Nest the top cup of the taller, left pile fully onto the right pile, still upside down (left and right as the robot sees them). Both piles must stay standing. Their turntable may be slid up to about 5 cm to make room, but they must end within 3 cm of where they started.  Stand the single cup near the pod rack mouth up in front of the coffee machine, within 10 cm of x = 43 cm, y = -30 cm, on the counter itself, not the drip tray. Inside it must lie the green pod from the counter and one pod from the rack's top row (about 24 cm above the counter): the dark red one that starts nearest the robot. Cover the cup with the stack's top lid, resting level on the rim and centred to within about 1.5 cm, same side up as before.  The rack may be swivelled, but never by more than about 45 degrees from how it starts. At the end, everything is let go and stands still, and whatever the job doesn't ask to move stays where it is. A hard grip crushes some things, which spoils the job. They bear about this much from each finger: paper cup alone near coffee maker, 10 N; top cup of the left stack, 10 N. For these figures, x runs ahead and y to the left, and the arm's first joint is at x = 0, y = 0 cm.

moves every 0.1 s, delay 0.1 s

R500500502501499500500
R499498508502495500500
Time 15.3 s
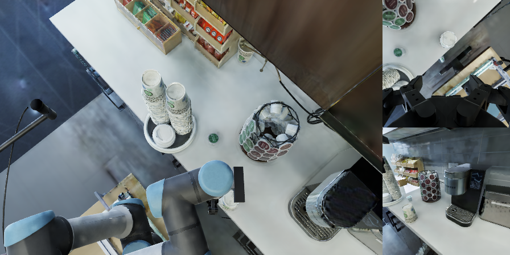C573 R515731270502600499500499400085

R497496516505490500500
R495494525507484499500
R493493532510479499500
R490490539512474498500
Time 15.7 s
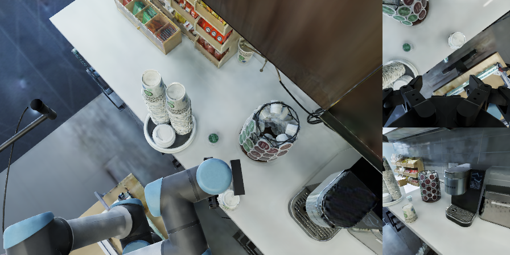C573 R514729276502600506514506401085

R487487545514470497500
R484483549516467496500
R481480552517465495500
R478476553518463493500
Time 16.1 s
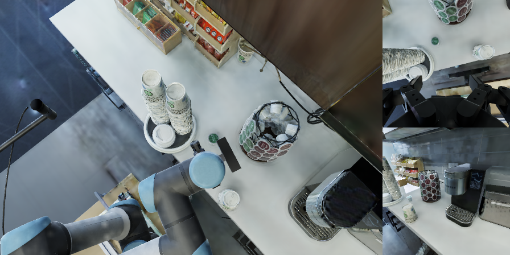C573 R508723295500596527555523420085

R474474554519462491500
R471471553520461490500
R468470550520462489500
R466468546520463488500
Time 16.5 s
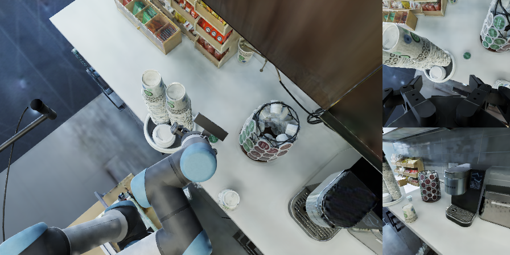C573 R500714312494588546585529456085

R465467542520465488500
R465467538520467488500
R466469533519471488500
R469472527517474488500
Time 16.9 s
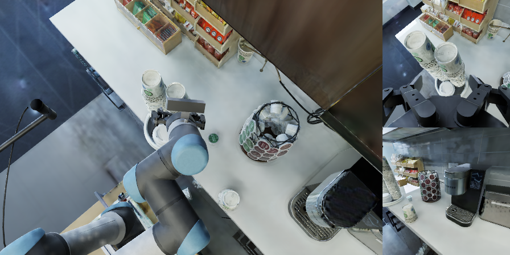C573 R487702327483576563598519503085

R472475522515478490500
R477479517513482492500
R482485512510487494500
R489491507506492496500
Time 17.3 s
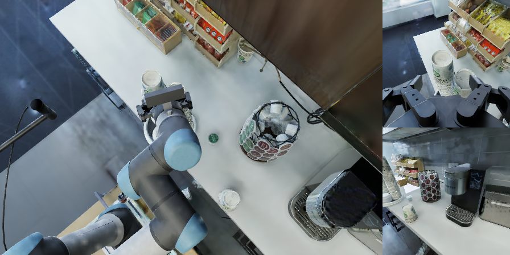C573 R477693335474566570595503531085

R495496504502497498500
R499500502
hold
hold
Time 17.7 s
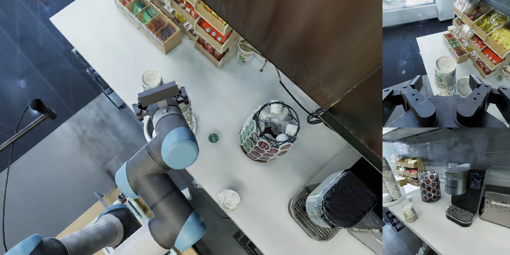C573 R475691336473564572593499536085

hold
R498505505500500501488
R497508510501500501488
R495510513501500502488
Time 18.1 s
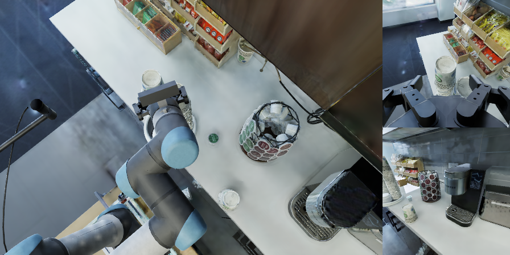C573 R475692337473564572593500536074

R496510511
R496510511501500502500
R496511512
R495511514502500502500
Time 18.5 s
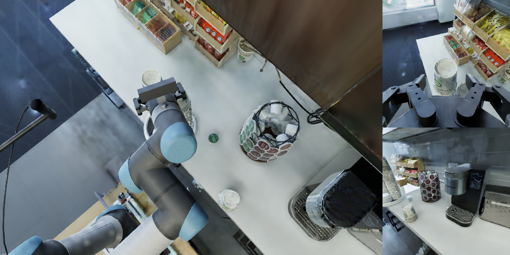C573 R474694341472562573593500536073

R495510512
R496511511
R496512511
R495513513501500501500
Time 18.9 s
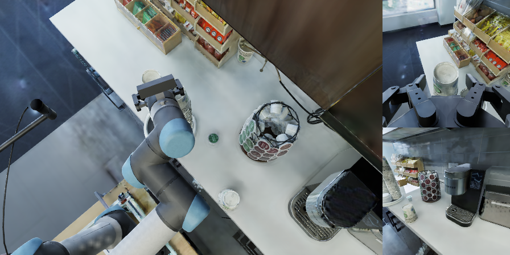C573 R472697346471561574593500536073

R496510510
R496510509
R497510510
R496512511
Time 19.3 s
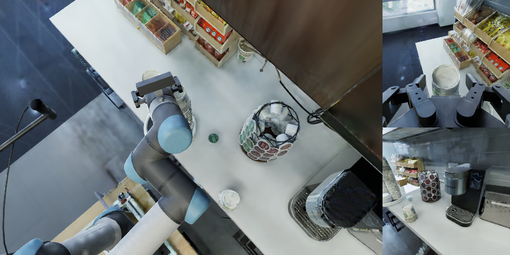C573 R471700349471560575593500536073

R496512511
R495513511
R496511510
R496511510
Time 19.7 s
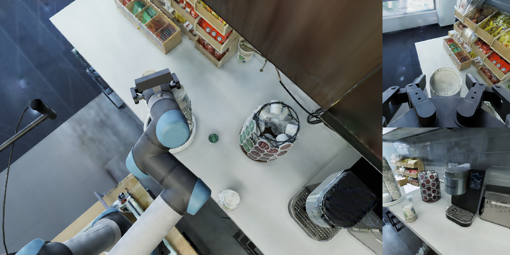C573 R469703354471560575593500536073

R496512510
R497512510
R498510508
R498508506
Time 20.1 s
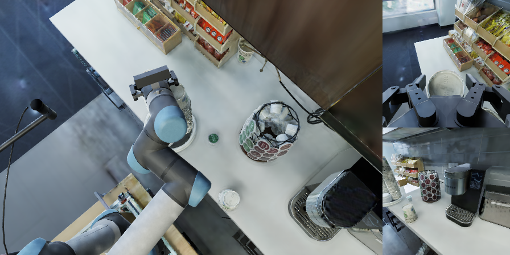C573 R468706357471560575593500536073

R498507505
R498507504
R499506503
R499505502
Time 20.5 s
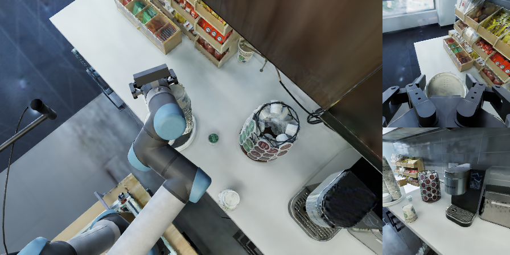C573 R467707359471560575593500536073

R500505501
R500504501
R500504501499500501487
R500503501499500501487
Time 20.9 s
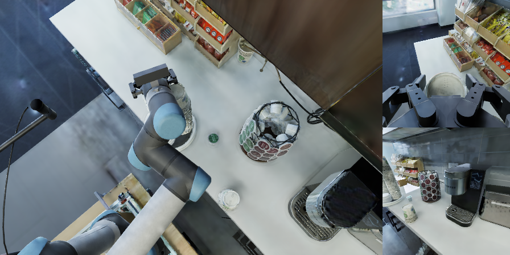C573 R467708359471560575593501536073

R500503500500500501488
hold
hold
hold
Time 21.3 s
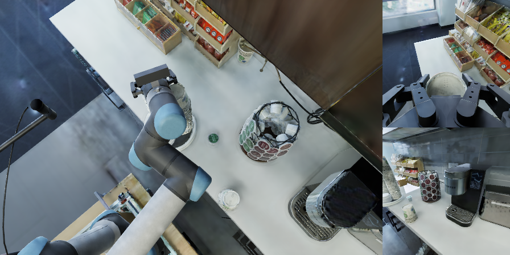C573 R467708359470559575593501536060

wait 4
R500494500
R501488500
R501483499
R501487499
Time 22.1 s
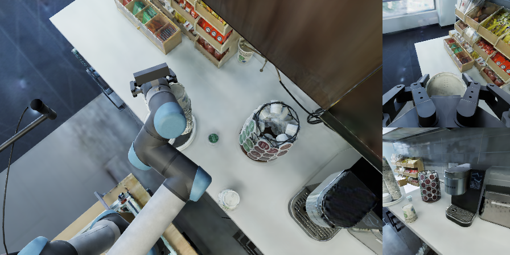C573 R467706359470560575593502536060

R501487499
R501485500
R501482500
R500487500
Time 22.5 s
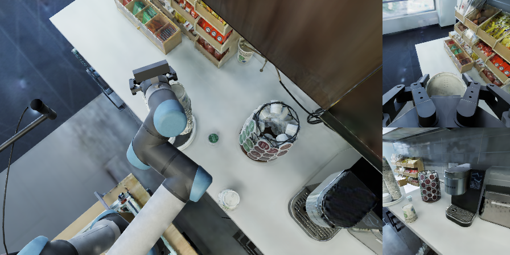C573 R467701359470560575593502536060

R500487499
R501485499
R501481499
R501486500
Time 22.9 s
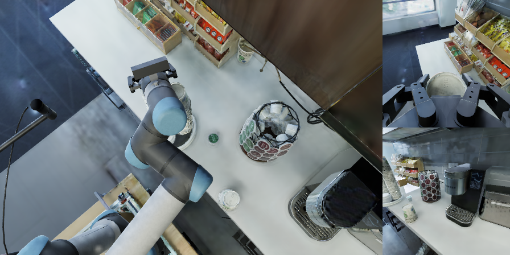C573 R467697358470560575593502536060

R501487500
R501486500
R501482500
R500486500
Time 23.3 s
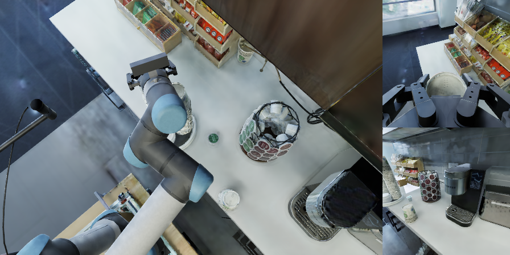C573 R467692358470560575593502536060

R501486500
R501486499
R501482499
R501487500
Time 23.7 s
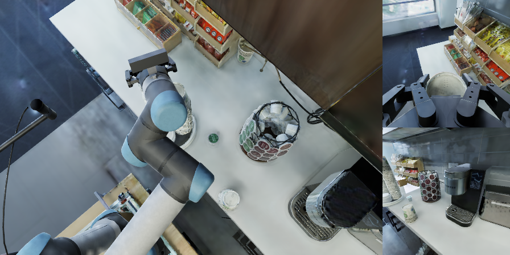C573 R467687358470560575593502536060

R501487500
R501486500
R501482499
R501486500
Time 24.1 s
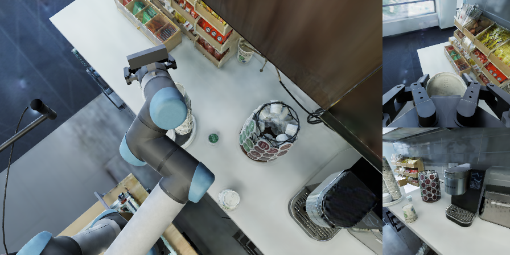C573 R468682358470560575593502536060

R500493500
R500498500
hold
hold
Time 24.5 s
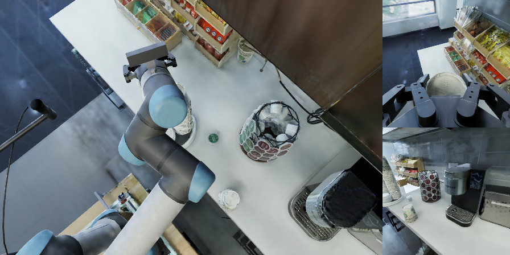C573 R468680358470560575593502536060

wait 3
R505499497500496499500
R510499494499492498500
R514499491499489498500
R510500494499491498500
R510500494500491499500
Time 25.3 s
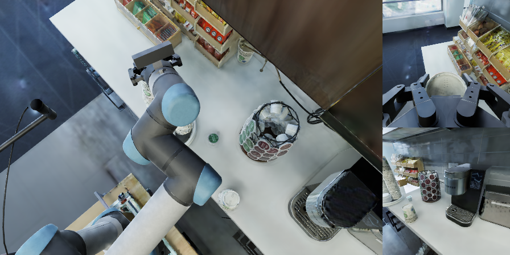C573 R471680355464561570589500546060

R511500494500490498500
R515500491500489498500
R511500494500492498500
R511501494499492499500
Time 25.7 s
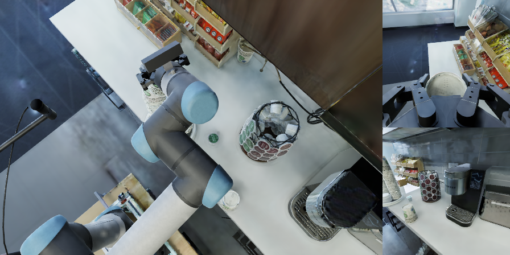C573 R475680352457562565583498556060

R511501494499491499500
R515500491499488498500
R511500494500491498500
R510505495500493498500
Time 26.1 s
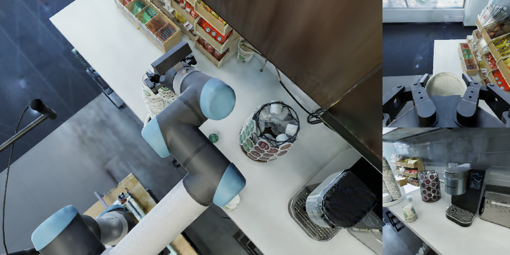C573 R479679350450564559575497566060

R509510496500494499500
R510512495499494499500
R506513498499496499500
R503515499
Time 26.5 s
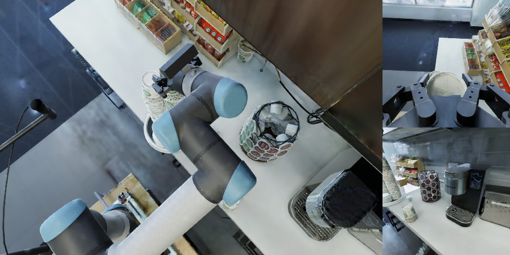C573 R482683348447564555570497571060

R502515500
R502515500
R501516500
R501516500
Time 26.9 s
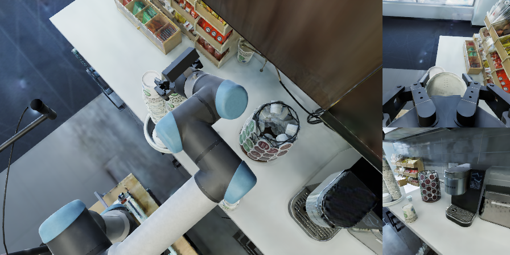C573 R482688349447565555570496571060

R500516499
R501516500
R500515499
R501515500
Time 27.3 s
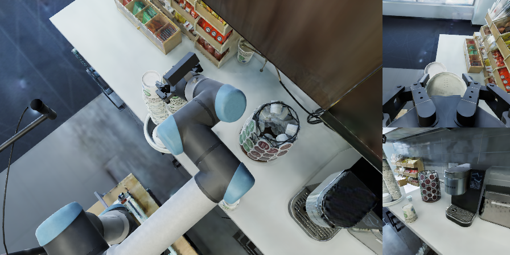C573 R482693349447565555570496571060

R500516499
R501516500
R500516499
R501516500
